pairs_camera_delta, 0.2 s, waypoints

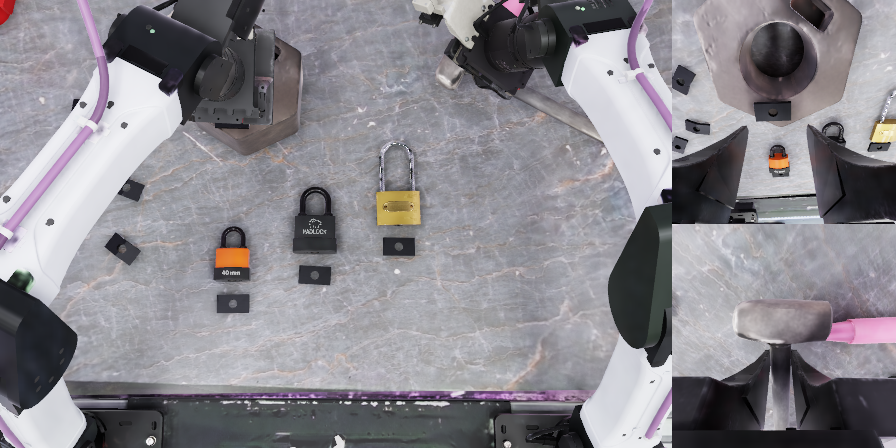R 188 -197 831, -35 -13 93, 47 -88 5, 22. L -123 -135 764, 1 -16 99, 100 5 -1, 59. Camera 851, 0 -15 -99

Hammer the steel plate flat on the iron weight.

R: position x=+2 y=+32 z=+21 rotation rx=-7.4 ry=-2.1 rz=-2.0 grip=-22 | L: position x=+2 y=-2 z=+12 rotation rx=+0.9 ry=-0.4 rz=-0.5 grip=+1
